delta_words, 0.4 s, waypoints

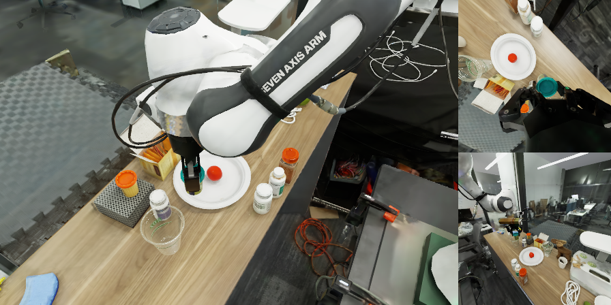R -76 525 391, -2 100 3, 13 3 -99, 51. Camera 723, 0 75 66, 100 0 0

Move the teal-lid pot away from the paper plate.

R right 18 up 5 near 8 tipnear 1 ccw 1 tipright 1 close 40
